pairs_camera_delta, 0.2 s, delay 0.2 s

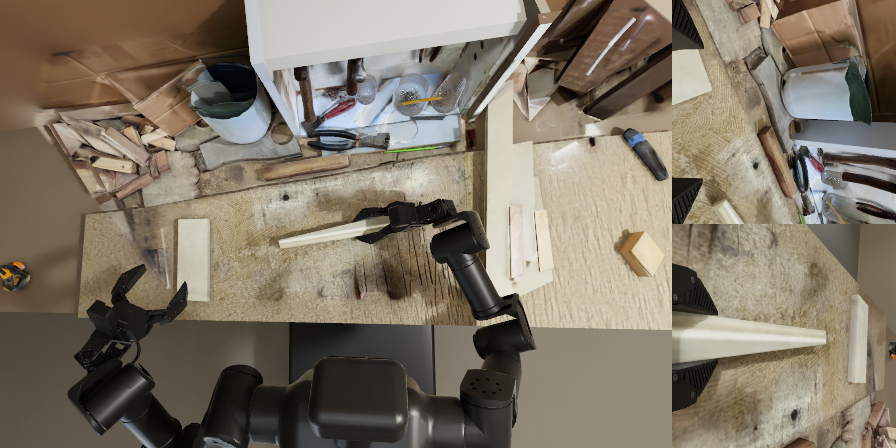R 68 14 1165, -75 23 62, -19 -97 13, 42. L -406 113 995, 33 -69 64, 93 36 -10, 108. Camera 1201, -7 -11 -99

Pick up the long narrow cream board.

R: position x=-3 y=-4 z=-21 rotation rx=+0.6 ry=-0.8 rz=-0.1 grip=-42
